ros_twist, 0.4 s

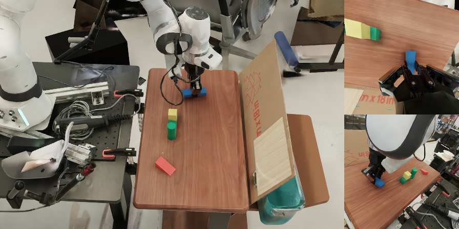R 545 168 21, 1 1 -100, -23 97 0, 30. Camera 546 -842 1080, -5 64 -76, 100 8 0

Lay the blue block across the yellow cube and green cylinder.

twist: {linear: {x: -0.035, y: -0.103, z: 0.118}, angular: {x: 0.01, y: 0.00, z: -1.09}}
gripper: {position: 0.000}
